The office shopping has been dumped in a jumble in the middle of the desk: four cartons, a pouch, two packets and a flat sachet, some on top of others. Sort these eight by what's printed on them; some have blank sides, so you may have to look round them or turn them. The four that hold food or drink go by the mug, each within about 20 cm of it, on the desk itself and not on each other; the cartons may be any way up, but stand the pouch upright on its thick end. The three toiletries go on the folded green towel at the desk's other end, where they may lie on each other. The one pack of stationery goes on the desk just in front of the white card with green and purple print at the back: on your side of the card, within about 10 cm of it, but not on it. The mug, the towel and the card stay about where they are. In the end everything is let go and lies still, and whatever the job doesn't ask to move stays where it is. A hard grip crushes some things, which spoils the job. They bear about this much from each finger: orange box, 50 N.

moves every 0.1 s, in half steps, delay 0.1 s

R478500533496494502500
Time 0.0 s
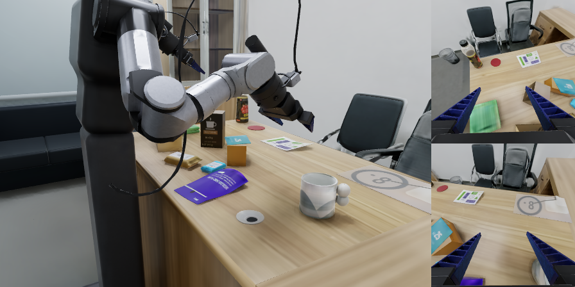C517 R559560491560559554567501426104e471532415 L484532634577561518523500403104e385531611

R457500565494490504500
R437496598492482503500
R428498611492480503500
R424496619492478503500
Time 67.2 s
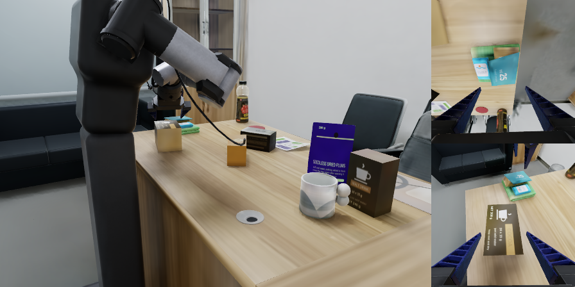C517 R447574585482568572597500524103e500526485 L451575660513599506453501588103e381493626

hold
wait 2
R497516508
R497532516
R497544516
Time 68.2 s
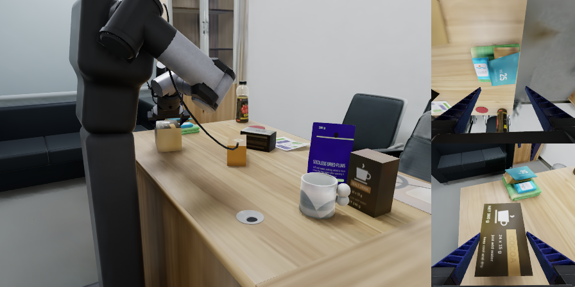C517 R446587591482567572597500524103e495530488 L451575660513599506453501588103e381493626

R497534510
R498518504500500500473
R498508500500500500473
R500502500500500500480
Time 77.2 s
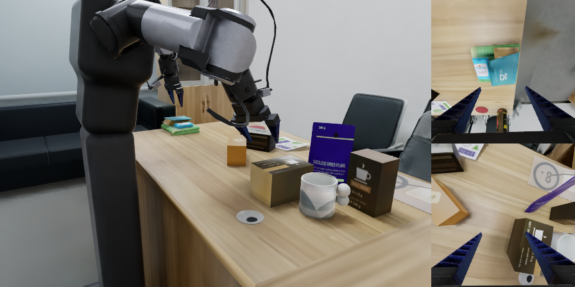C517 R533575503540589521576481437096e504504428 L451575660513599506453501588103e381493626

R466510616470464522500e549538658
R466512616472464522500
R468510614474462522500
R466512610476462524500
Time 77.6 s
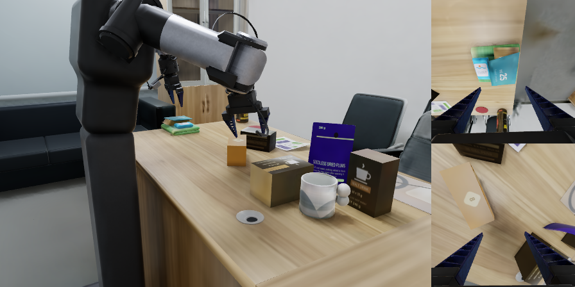C517 R524578528518598511593486466095e512510460 L451575660513599506453501588103e381493626

R469512608478464525500
R474510588485472521500e481468625
R481508569489480517500e477464601
R498504534491490507500
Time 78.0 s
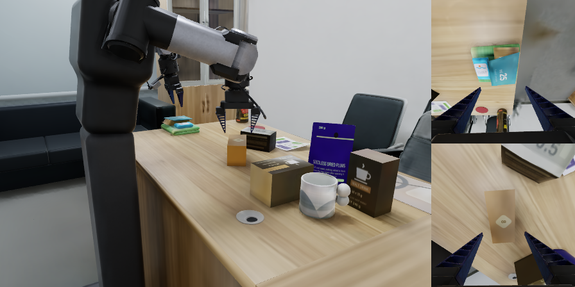C517 R518580547500600501600500491095e510507484 L451575660513599506453501588103e381493626

R501500508
R504500496
hold
hold
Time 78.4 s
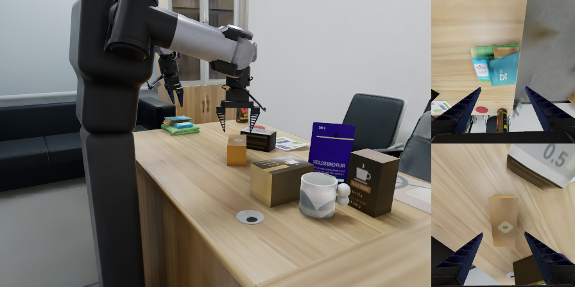C517 R518580548500600500600500491095e509506489 L451575660513599506453501588103e381493626

R502524496
R503550492500502498500
R499566492
R496568496
R496550500
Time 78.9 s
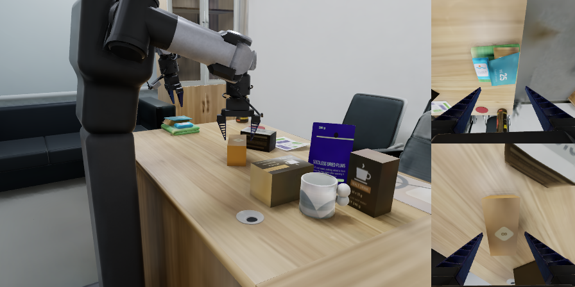C517 R518591548501600500600499490095e507509489 L451575660513599506453501588103e381493626

R498534498
R500516500500500500460
R498508498498500500460
R498502500500500500466
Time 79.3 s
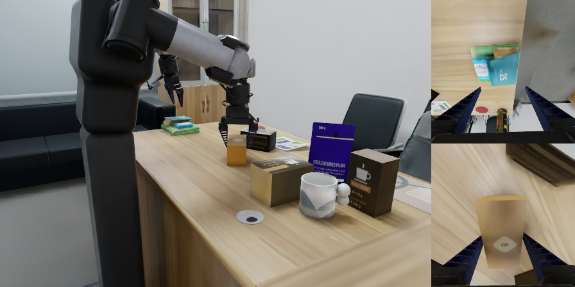C517 R518595547501600500600499490068e506512490 L451575660513599506453501588103e381493626

R498502500500500500480
R498502500500500500481
R500502500500500500481
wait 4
R500478500
R500454500
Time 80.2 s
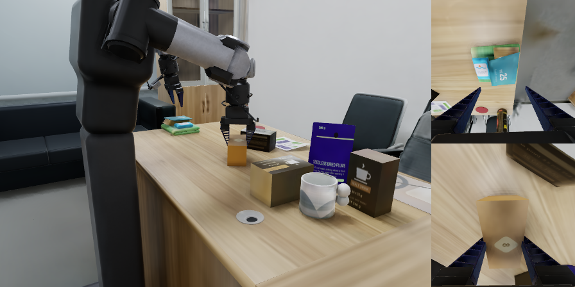C517 R518595547500600499600500490066e507511490 L451575660513599506453501588103e381493626

R502440502
R504440506
R502462504
R504482502
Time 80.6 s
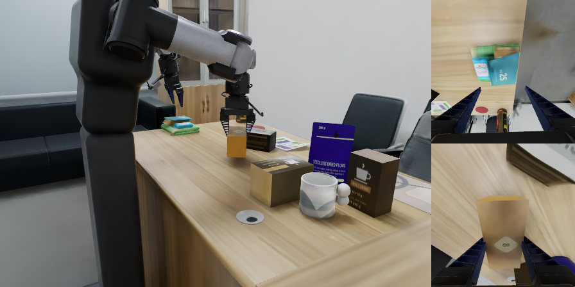C517 R518585547500600500600499490066e508508489 L451575660513599506453501588103e381493626

R502494500
R502494500
R500494500
R500494500
R502496502
hold
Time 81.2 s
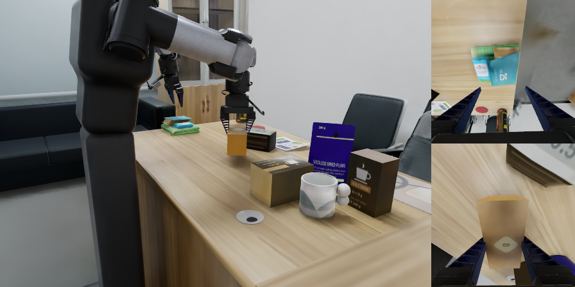C517 R518585547501600500600499490066e509507489 L451575660513599506453501588103e381493626

hold
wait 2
R500474494500502500490
R503448488500506500490
R515448461502518500490
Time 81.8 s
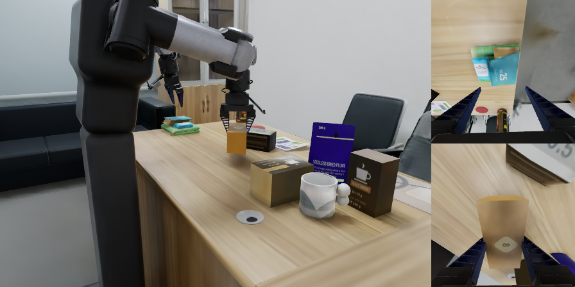C517 R518579546500600499599500488066e510505485 L451575660513599506453501588103e381493626

R518462435502530500490
R525474401498542500490e533474404
R524476387500550500490e528466390
R532476380500552498490
